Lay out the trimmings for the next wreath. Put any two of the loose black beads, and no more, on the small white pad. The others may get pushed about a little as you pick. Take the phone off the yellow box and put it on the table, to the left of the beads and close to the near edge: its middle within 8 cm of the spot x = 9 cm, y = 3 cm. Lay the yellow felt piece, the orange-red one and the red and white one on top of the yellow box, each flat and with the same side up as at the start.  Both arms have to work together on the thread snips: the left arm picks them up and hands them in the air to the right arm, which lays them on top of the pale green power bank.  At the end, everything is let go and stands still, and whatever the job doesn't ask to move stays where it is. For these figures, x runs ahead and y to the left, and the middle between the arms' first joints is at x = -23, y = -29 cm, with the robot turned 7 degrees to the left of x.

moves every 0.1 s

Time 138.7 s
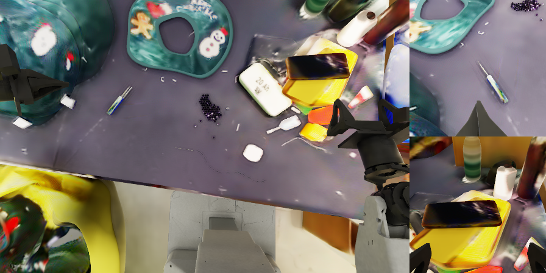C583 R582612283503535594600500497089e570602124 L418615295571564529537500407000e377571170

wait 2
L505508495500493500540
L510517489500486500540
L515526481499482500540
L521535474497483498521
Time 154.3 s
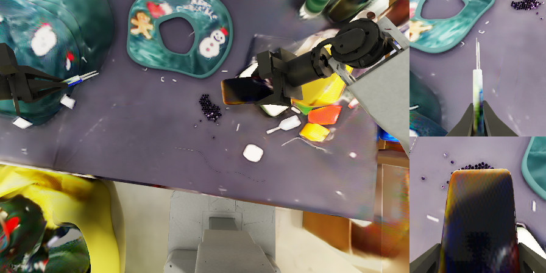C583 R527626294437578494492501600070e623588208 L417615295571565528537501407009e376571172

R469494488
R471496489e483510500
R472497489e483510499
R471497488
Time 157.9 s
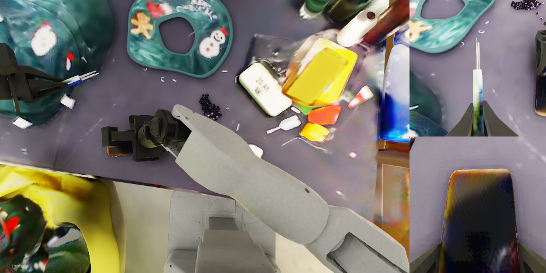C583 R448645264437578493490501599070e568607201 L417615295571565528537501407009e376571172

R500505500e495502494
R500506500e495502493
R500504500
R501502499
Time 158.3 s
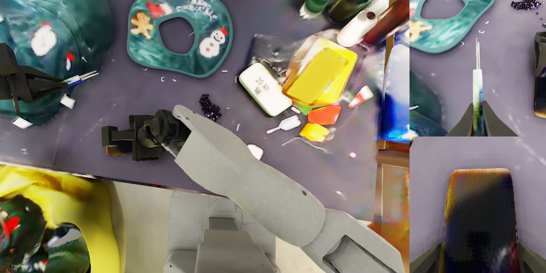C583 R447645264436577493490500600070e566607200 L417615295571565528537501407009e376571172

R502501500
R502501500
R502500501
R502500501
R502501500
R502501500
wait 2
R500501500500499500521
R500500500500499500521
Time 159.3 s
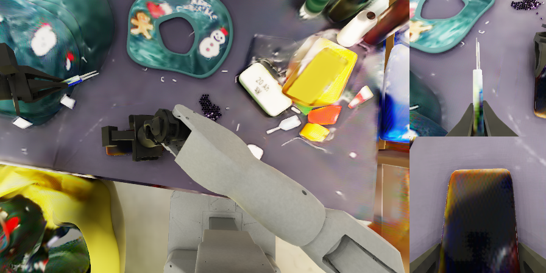C583 R447645265436576493490500599078e566607200 L417615295571565528537501407009e376571172

R501500500500500500519
hold
hold
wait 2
R500487500 L511500498500504500493
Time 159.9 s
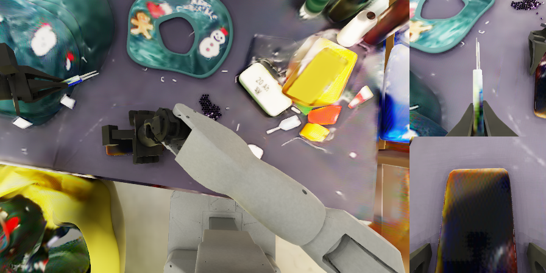C583 R447645265436576493490500599089e567607200 L417615295571565528536500407009e376571172

R500474500 L522501496500508500493
R506465505501502501500 L526501495500510500493
R513463511501504502500 L522497498501509500493
R517468511500505502500 L517497500501507501493
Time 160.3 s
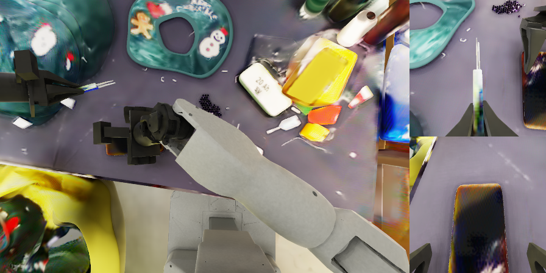C583 R449632265434575495492500600089e569607201 L426616292574564519525499403009e377571175

R522476514500507502500e510503490 L521498499502508500493
R523481513500507503500e508504486 L527499497501510500493
R522485510500507503500 L530501495501511500493
R523488509500507502500 L529499497501511500493
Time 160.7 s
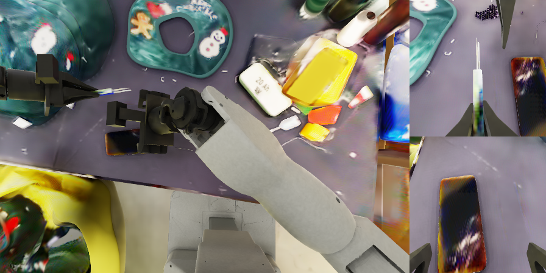C583 R459624272432573502503500600089e572608197 L436617290576565508512499401009e378572179

R522486510500507502460 L529498498501511500493
R521484509499506503460 L528498498501511500493
R523484513500507503466e503504485 L529497498502511499493
R524485513500507503486e500504483 L529498498502511499493
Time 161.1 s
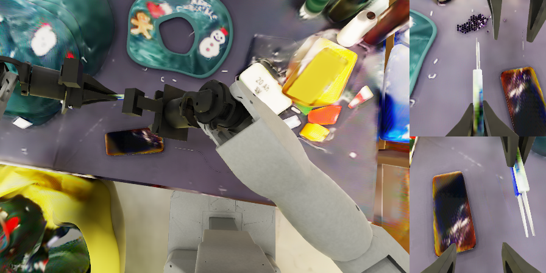C583 R468618277429570509512500599042e576608194 L447617287576564497496499400009e380575184

R513492505500504502500 L518498500501506500493
R509493501500503502500 L516498501501506500493
R509491502500503502500 L516498500501506500493
R512490505500504502500 L518499499501507500493
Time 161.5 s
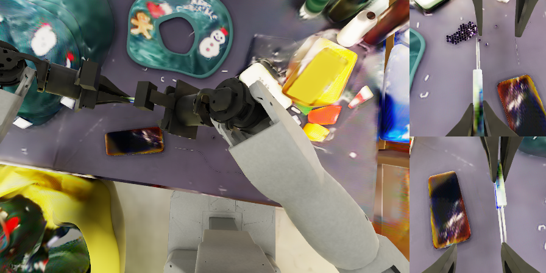C583 R472615278428568512517500599041e576609189 L454617286576565490487500401009e383577188

R509494506500503501500e491502490 L511499501501504500493e499497508
R507495503500502500500e489503489 L509499500501503500493e497496508
R505496502500503501500 L508499500501503500493
R502493500 L506497501501503500493
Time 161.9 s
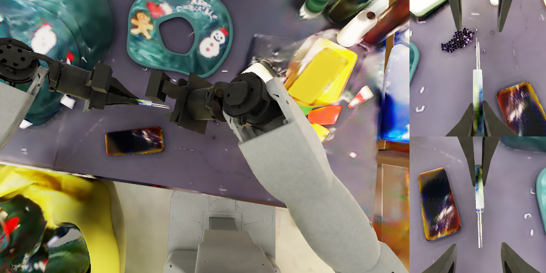C583 R477614281429568516522500598041e574610187 L458618285575564487483500402009e383577190

R504494502500501501500 L507498501501503500493
R505495503500502501500e491501493 L508500499500503500493
R505494504e488502490 L509501498500504500493e498496507
R504495503500502501500 L509500499500503500493e497495508
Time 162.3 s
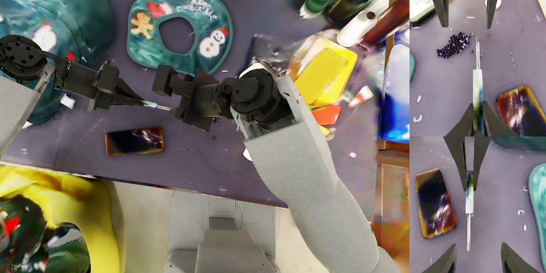C583 R480612282429568518525501597041e572610185 L462618284575564482478499403009e384577192

R500496499 L503498502
R499497499 L497496504
L498497503
hold
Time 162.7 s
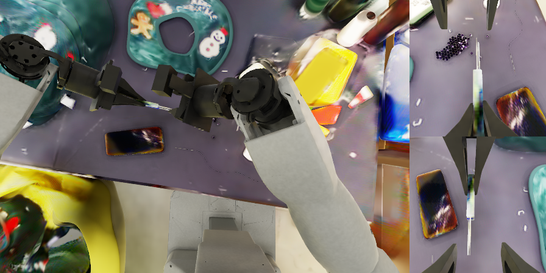C583 R480611282428567518525501597041e570611184 L462618284574564482477500403009e383576193

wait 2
R492504500
R483509500
R478511499e476501492
R481512499e476501490
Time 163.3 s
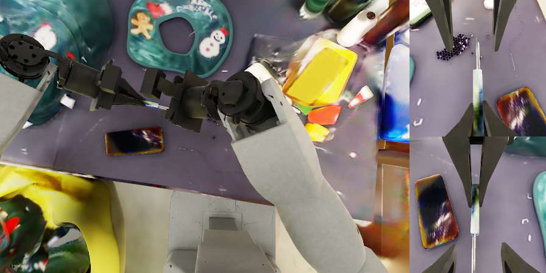C583 R474613282428567518524500597041e566611184 L462618284574564482477500403009e383576193

R484509498
R491505499
R494506501
R495506502
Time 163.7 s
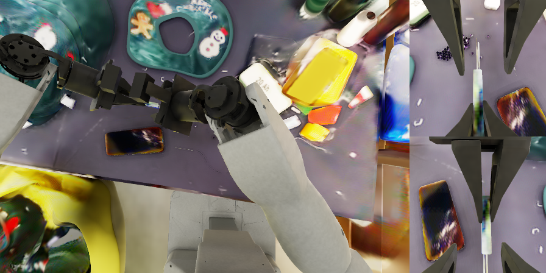C583 R469615281427567516523501597041e561611182 L462618284574564482477500403009e383576193

R494506501e490500494
R493504501e489500494
R491503500
R493506499
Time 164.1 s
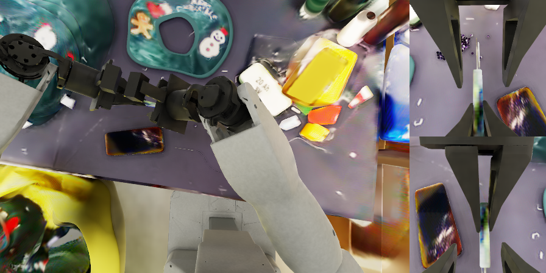C583 R467616282427566517524501597041e557610181 L462618285574565482477500403009e383576193

R496505500
R499504500500501500460
R501503500500501500460
R501502500500500500473
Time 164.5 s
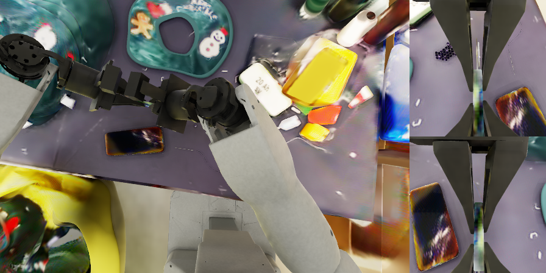C583 R467617283428567519525500597009e557610181 L462618284574565482477499403009e383576193

R499502497499499500491
R500502498499500500492
R500502499500500500492
hold
hold
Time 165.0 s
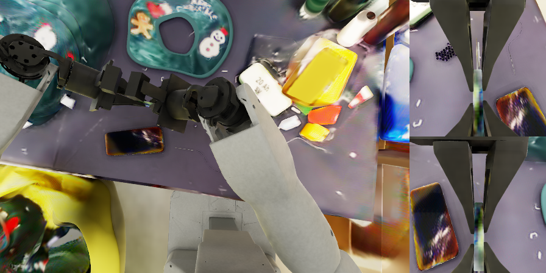C583 R467617283428566519525500597009e557610181 L462618284574564482476500403009e383576193

hold
hold
L500500501500500500532
L500500501500500500532
L500500499500501500526
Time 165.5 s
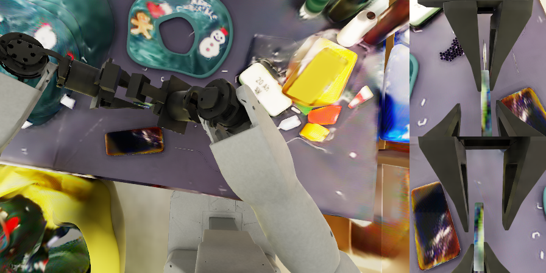C583 R467618282427566518525500597009e557610180 L462617285575564484478501403037e383576193

R500498502 L500501497499501500506
R500498502 L500502496
R500498501 L501501498
L501501498
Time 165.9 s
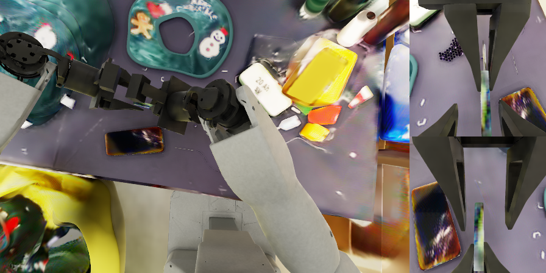C583 R467618282427566518525500597009e557611180 L462617285575564483477501403040e383576193

R511499498
R523499496
R531500495
R535505497499502499492
R534505500499504500492
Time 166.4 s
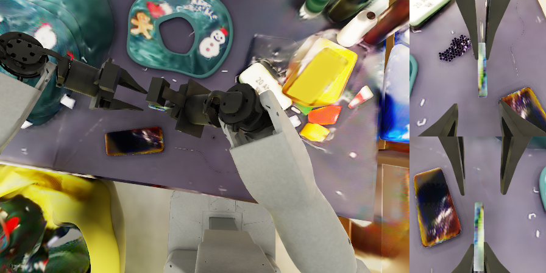C583 R477618280428567519526500597009e563611177 L462617285575564483477501403040e383576193

R532503501500505500492 Le495493502
R531504504500506500492e503501481 Le494492503
R529504506500507500492e498501482 L498500501
R529506509500509500492 L498498503
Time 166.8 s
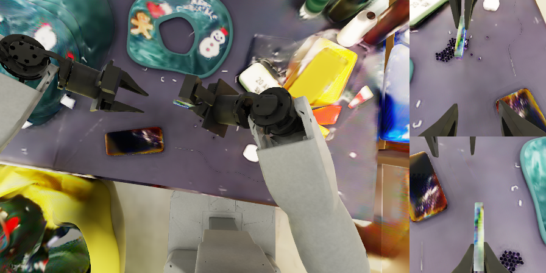C583 R491620283431567525535501594009e566612171 L462617284575564482477500403040e382574194

R525504509500509501492 L500499502
R526504511500509501492
R525504510499509501492
R528504512500510500492
